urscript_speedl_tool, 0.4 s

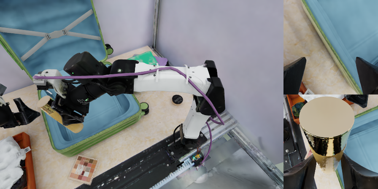R -244 438 241, -85 49 -20, -17 10 98, 43. L -475 557 315, 15 56 81, 97 -24 -1, 86. Camera 753, 0 80 60, 100 0 0

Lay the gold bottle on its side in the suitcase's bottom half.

speedl(in_tool([-0.095, 0.215, 0.018, -0.59, -0.92, 0.96]), a=5) # right
rq_move(255) # right
speedl(in_tool([0.000, 0.000, 0.000, 0.00, 0.00, 0.00]), a=5) # left
rq_move(0) # left
